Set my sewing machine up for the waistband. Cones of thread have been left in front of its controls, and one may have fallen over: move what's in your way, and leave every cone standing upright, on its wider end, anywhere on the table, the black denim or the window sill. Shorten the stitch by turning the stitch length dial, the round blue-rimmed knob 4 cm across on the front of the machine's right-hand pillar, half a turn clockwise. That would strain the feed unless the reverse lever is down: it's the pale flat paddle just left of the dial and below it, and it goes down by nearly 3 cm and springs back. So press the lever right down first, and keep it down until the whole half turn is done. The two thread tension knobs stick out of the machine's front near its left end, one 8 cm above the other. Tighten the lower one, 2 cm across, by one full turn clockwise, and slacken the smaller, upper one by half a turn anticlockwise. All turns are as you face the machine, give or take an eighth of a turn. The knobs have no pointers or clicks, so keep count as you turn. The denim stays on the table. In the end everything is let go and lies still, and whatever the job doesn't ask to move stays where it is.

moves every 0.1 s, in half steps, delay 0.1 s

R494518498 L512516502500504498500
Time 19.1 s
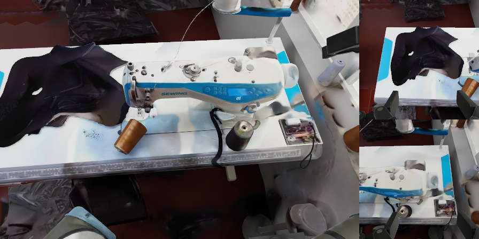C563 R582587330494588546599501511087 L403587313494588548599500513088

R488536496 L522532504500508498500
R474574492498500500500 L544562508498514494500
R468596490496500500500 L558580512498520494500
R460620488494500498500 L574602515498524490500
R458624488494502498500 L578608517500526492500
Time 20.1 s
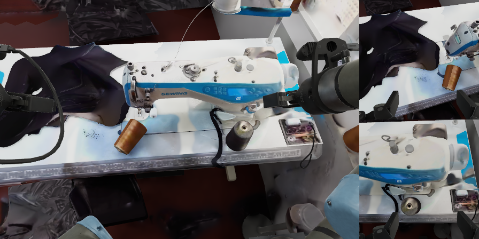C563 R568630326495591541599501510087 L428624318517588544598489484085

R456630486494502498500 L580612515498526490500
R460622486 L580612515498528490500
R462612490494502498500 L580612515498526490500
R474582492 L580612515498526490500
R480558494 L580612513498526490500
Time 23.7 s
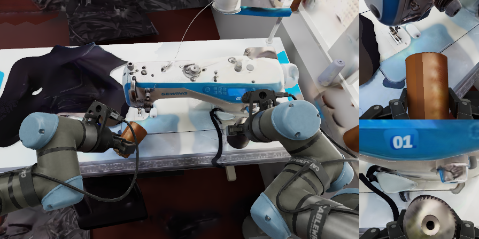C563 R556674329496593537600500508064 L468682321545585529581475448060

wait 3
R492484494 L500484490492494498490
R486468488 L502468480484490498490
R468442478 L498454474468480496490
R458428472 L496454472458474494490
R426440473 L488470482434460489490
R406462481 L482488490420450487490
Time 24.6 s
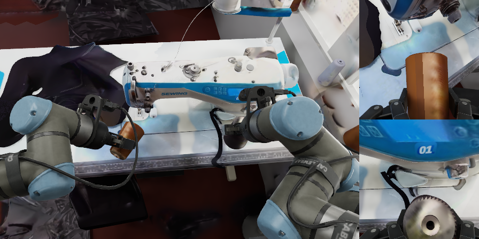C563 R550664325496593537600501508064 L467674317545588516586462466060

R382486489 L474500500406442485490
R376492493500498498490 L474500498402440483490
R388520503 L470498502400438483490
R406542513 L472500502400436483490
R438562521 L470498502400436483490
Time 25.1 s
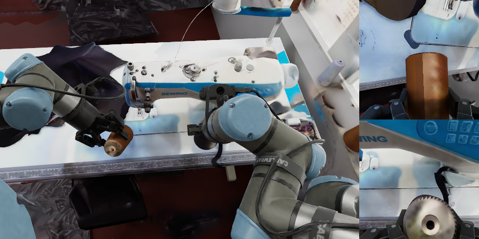C563 R526662323497593537600500509064 L462673316558578476579453539060

R454566524 L470498502400438483490
R476560518 L474498504410444485490
R490550510 L478500504422452487490
R498538502 L486512502448468492490
R502534500 L492522502470482494490
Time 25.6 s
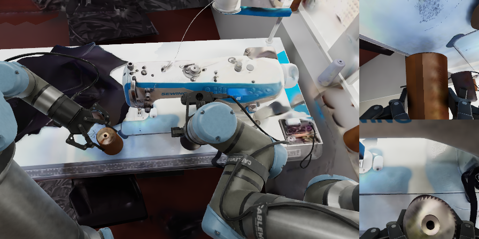C563 R517675327496593537600500509064 L456673317580547462546493588060

R502522500500500500524 L498530500490494498490
R502510500500500500524 L498532500
R500502500500502500524 L500522498498500500518
R502502500500502500514 L502510498500500500518
L502502498500500500518
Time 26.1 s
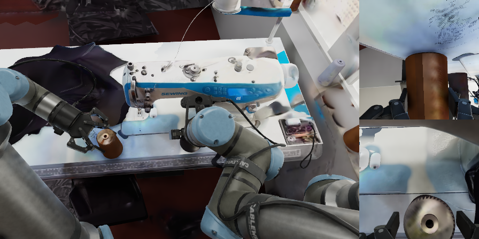C563 R517678327496593538600500509086 L455678317583542463541500591065

L502500498502502500508
L500500500
hold
hold
hold
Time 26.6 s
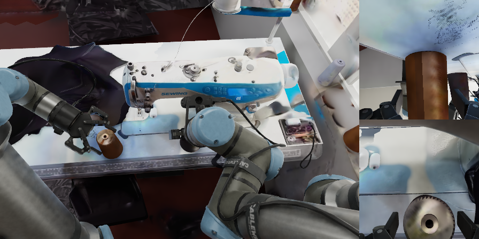C563 R518678327496593538600500508087 L455678317582542462542499591078

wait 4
R516432498 L494486502
R530364498502500500500 L488472504
R556364510506498502500 L476444512
R574422521508498502500 L466426516
R606472527510500498500 L466420518504498502500
R620470527512500496500 L472426514508500506500
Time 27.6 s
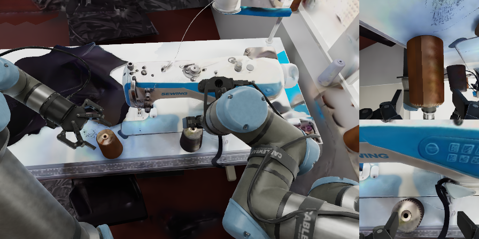C563 R529659329496591540600500509087 L452668319582542462543499590078

R634478523516502488500 L492444510522502514500
R634482519516502486500 L506458506534504522500
R636490515516506478500 L522472502544504528494
R638492513514506474500 L524474504548504532494
R638494513516508466500 L528480506550506534491
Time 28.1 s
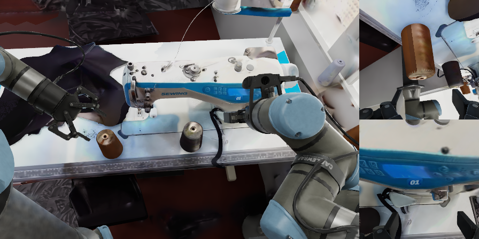C563 R558655334507586550599488506087 L451658320574561471546486588074

R638492511516510460500 L528486508552506536500
R636484513516510452500 L530496508554508536493
R636472515516510446500 L530500510556506536500
R612462517521510434500 L530502510556508536493
R588460517523510424500 L530500512556506538500
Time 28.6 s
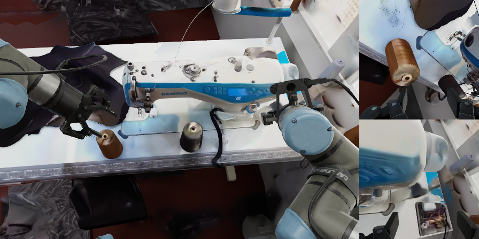C563 R589652337540570559589454495087 L458656322552585499557466575064

R540458518529502420500 L530500510556508538493
R514458520533494422500 L530500512556506538500
R510458524535486428500 L530500510556508536493
R530458526533484430500 L530500512556506536500
R540478530520478442500 L530498510556508538493
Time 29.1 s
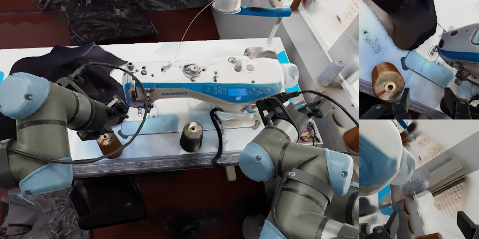C563 R599643341567521571548415479087 L464656325526589536572457554055

R538496530510472450500 L530498512556506538500
R522510524504476470465 L530500510556508538493
R510508516500482486465 L520502506536504524500
R500508512494486504467 L510502500516502510500
R500510520488476510482 L512498504522502514500
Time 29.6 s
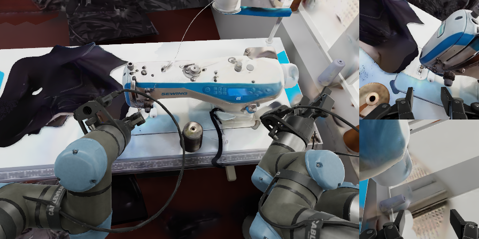C563 R605642346557496582525406478063 L470657327507574567585461534046

R490518524476468522500 L524496508542506526500
R480526526468462534500 L532500510556508538500
R470530508458474550500 L530504512554508538492
R470532492453482560500 L530510512554506538492
R462526464453500580500 L530518512552506536490
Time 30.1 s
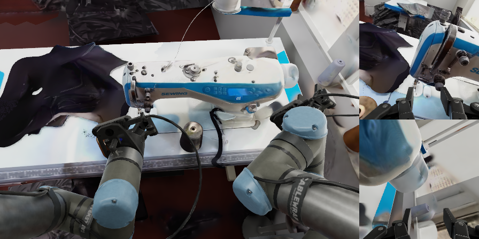C563 R601647349536526590548413506052 L475656330497548588594472519042

R454522446455510594500 L528524512550506534500
R430516447471522606500 L524526512542506530495
R414516461487524608500 L522526510538506526500
R400522475503524604500 L516518508526504518500
R402526479507518596500 L512514506518502512500
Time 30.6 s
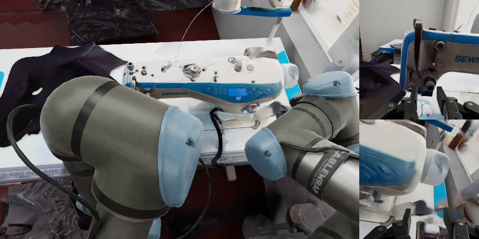C563 R587652340507563577595473514052 L481661332494513599599491508033

R412524485511512580500 L504504504508500506500
R418516491513508570500
R432508497514504556500
R442502500514502548500
R460498502512500534500
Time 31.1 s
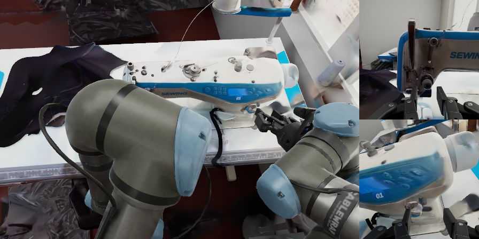C563 R569657337478552583595530506052 L482662333494507600600495507033

R468496500510498524500
R484496500504498512500
R492496500
hold
hold
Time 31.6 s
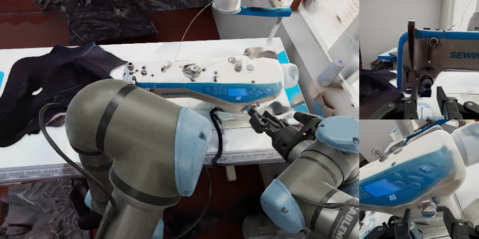C563 R564657337471544585590542509052 L482662333494507600600495507033

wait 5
L500498510500500492500
L502496522502500484500
L502496530502500482500
L502498530502500488500
L500500526500500496494
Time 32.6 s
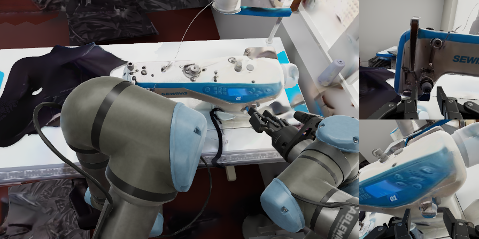C563 R564656337471544585590542509052 L482662337494507600599487507033

L498500526500498498494
L498498516500500500490
L500498508500500502495
L500498500500500502492
hold
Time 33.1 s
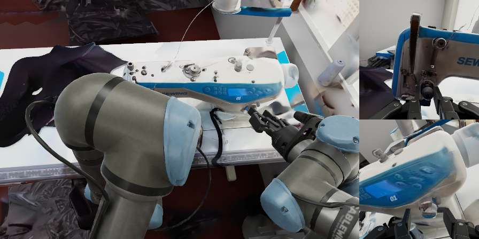C563 R564656337471544585590542509052 L482662340494507600599487507023

L502498500500500500493
hold
L498498498500500502493
L498498498500500502493
L500498498500500518493
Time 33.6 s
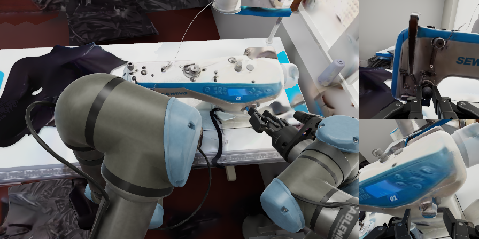C563 R564656337471544585590542509052 L482662341494507600599487507019

L500498500498502532490
L498498500497504564490
L500498500495506582490
L500498500495508606490
L500498500493508616490
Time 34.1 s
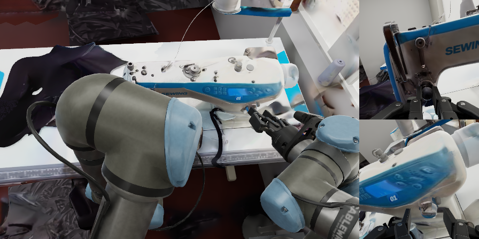C563 R564656337471544585590542509052 L482662341494507600596529503019

L500498500493508622490
L500498498493508622490
L502500498493508620490
L502500498493510622490
L502500500493510622490
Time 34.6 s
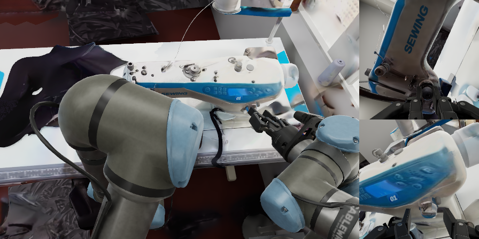C563 R564656337471544585590542509052 L482662341493507600532594495019

L502500500493510622490
L502502500493510622490
L502502500493508620490
L502502500491508622490
L502504500491508622490
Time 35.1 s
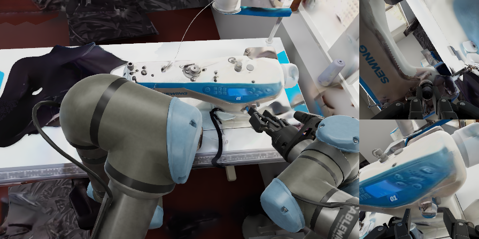C563 R564656337471544585590542509052 L482661340494506600441580491019

L502504500491508610490
L502504500493508598490
L500504500495506570490
L500504500496504550490
L500504500498502522490
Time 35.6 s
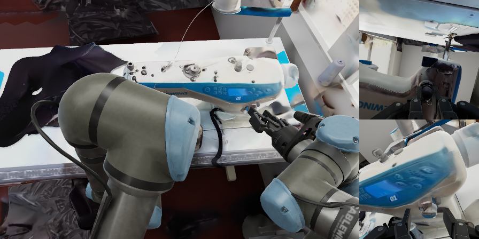C563 R564656337471544585590542509052 L482661340494506600402518493019

L500504500498500510490
hold
hold
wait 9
L500504500498500500514
L500504500498500500511
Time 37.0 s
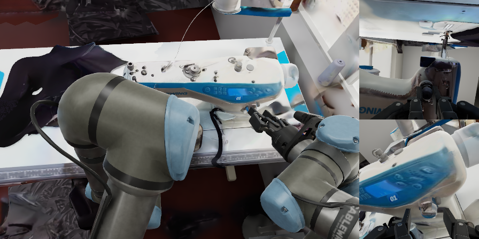C563 R564656337471544585590542509052 L482661340494506600401511494019

L500504500498500498511
hold
L500500500502498480500
L500500500502496462500
L500500500505494424500
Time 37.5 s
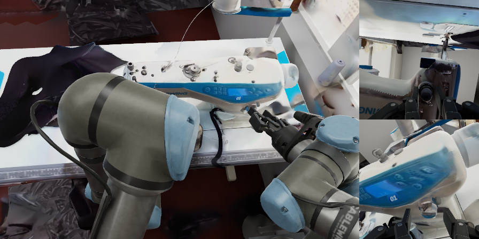C563 R564656337471544585590542509052 L482662341494507600402517493030

L504500498505494402500
L504498498509492378500
L504498498509492372500
L504498498509492366500
L504500498509492366500
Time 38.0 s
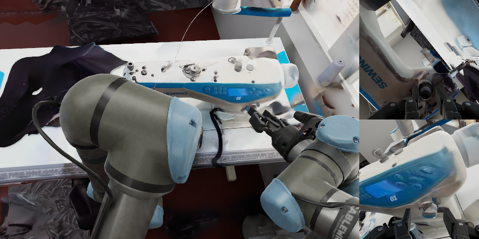C563 R564656337471544585590542509052 L482662341493507600447585491030

L504500498509492366500
L506500498509490364500
L506500500507492366500
L504498498507492366500
L504498498509492366500
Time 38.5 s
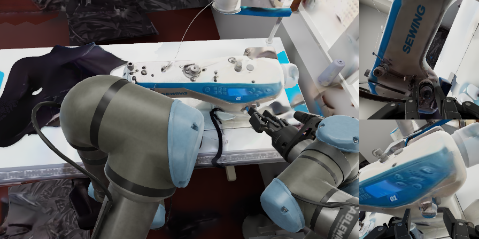C563 R564656337471544585590542509052 L482662341494507600548588497030

L500498500509490364500
L500498500507490376500
L502498500507492386500
L500498500505494416500
L500500502505496438500
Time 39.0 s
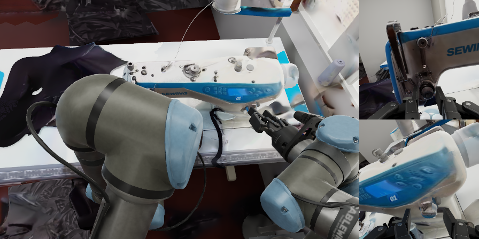C563 R564656337471544585590542509052 L482662340494508600599510506030

L500500500502498474492
L500498500502500490492
L500500500500500502490
hold
L500502500500500502493
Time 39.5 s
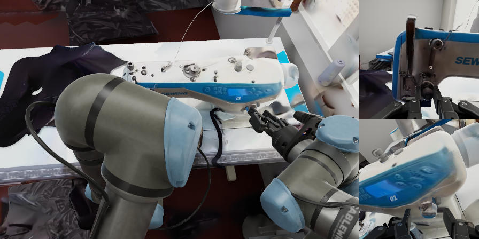C563 R564656337471544585590542509052 L482662340494507600599491507021

hold
L500500500500500502492
L500500500500500502493
L500500500498500520493
L500500500498502538490
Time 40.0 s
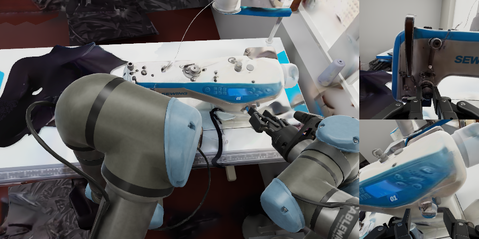C563 R564656337471544585590542509052 L482662341494507600600494506019

L498500500495504574490
L500500500493508596490
L500500498493508620490
L500500498493508628490
L500500498493510634490
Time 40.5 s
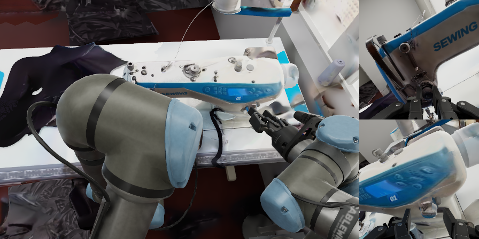C563 R564656337471544585590542509052 L482662341494507600582557501019

L500500498491510632490
L502500498491510634490
L502500500493510634490
L502502500493510634490
L502502500491510634490
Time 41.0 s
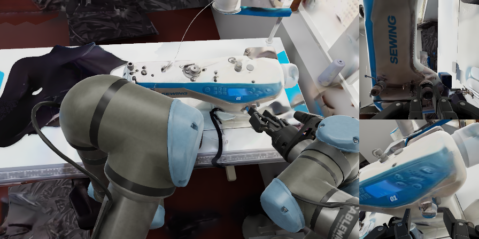C563 R564656337471544585590542509052 L482661340494507600491599493019

L502502500491510634490
L502502500491510634490
L500502500491510624490
L500502500493508612490
L500502500495506582490
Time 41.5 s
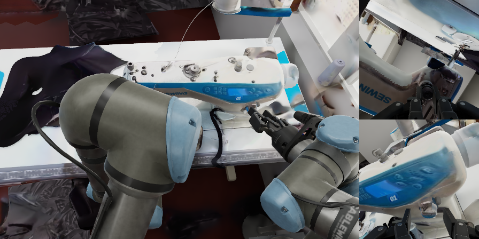C563 R564656337471544585590542509052 L482661340494507600410543492019

L500502500495504560490
L500502500498502526490
L500502500498500512490
hold
hold
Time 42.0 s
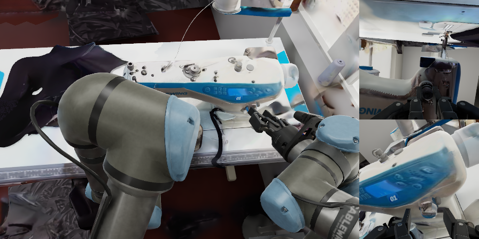C563 R564656337471544585590542509052 L482661340494507600401510493019

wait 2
L500502500500500498514
L500502500500500498511
L500502500500500498511
hold
L500500482
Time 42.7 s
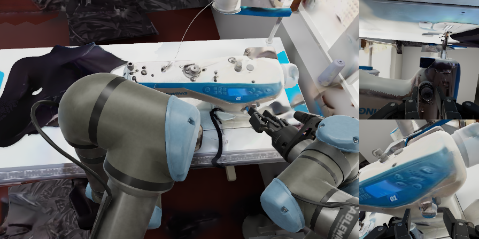C563 R564656337471544585590542509052 L482662340494507600401511493030

L502498464
L506480454
L510464460
L510430476
L510410488
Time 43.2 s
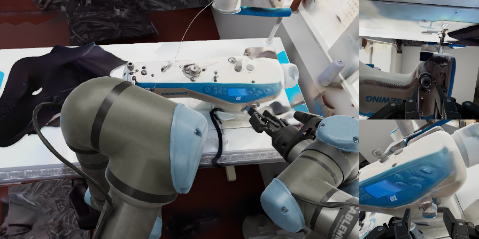C563 R564656337471544585590542509052 L483658334494507600401511493030

L510408504
L510426510
L506460524
L502480532
L498498538
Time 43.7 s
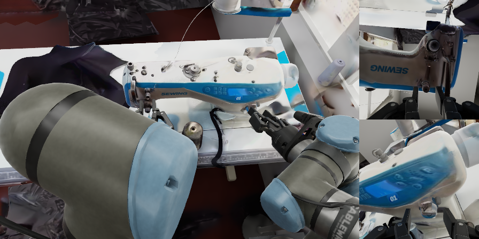C563 R564656337471544585590542509052 L484642336494507600401511493030

L498498536
L498498522
L498500510
hold
hold
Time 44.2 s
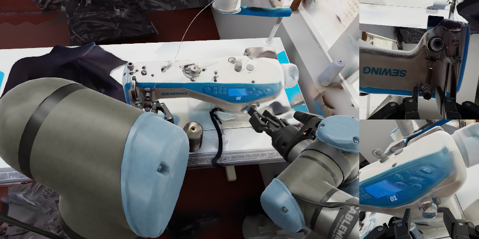C563 R564656337471544585590542509052 L484642341494507600401511493030

L500500500500500500492
L500500500500500500492
L500500500500500500489
hold
L500500500500500498493
hold
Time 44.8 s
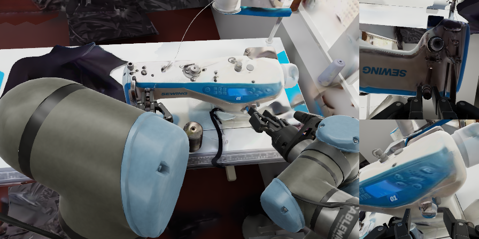C563 R564656337471544585590542509052 L484642341494507600401511493018

L500500500500500498493
hold
L500500500500500498492
L500500500500500498492
L500500500500498482492
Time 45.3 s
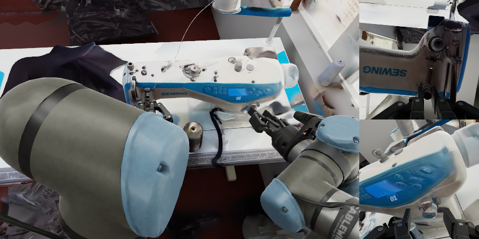C563 R564656337471544585590542509052 L484642341494507600401512493015

L500500500502498466490
L500500500505494434490
L500500500505494416490
L498500500507492394490
L498500498507492384490
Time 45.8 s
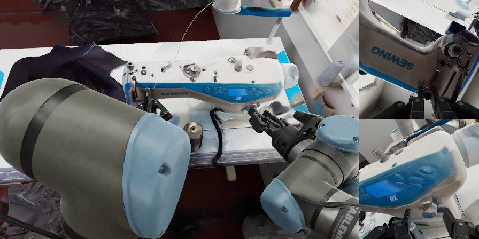C563 R564656337471544585590542509052 L484642341494507600415552491015

L498500500507490378490
L498500500507490378490
L498500500507490378490
L498500498507490378490
L500502498507490378490
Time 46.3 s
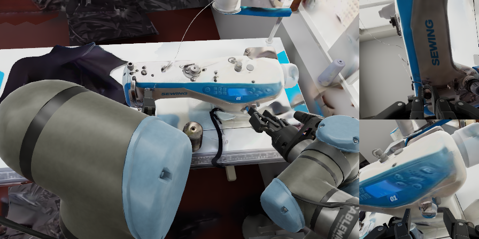C563 R564656337471544585590542509052 L484642341494507600493600493015

L500502498507490378490
L500500500507492378490
L500500500507492378490
L502500500507492378490
L502500498507492378490
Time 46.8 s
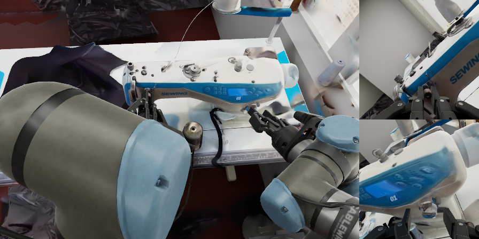C563 R564656337471544585590542509052 L484642341494507600578563500015

L500500498507492390490
L500500498507494402490
L500498500505494430490
L500498500502496448490
L500498500500498476490
